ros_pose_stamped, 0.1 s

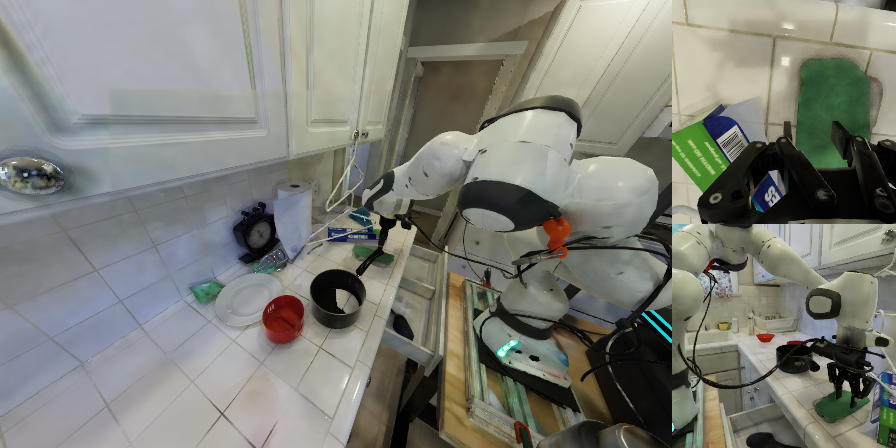R 455 -190 51, 0 0 -100, -14 99 0, 46. Camera 321 561 584, 39 -76 -51, -87 -49 7
pose: {position: {x: 0.4546, y: -0.1900, z: 0.0506}, orientation: {x: 0.071, y: -0.997, z: -0.001, w: 0.002}}
gripper: {position: 0.0462}

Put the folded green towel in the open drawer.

pose: {position: {x: 0.4539, y: -0.1890, z: 0.0493}, orientation: {x: 0.071, y: -0.997, z: 0.000, w: 0.002}}
gripper: {position: 0.0459}
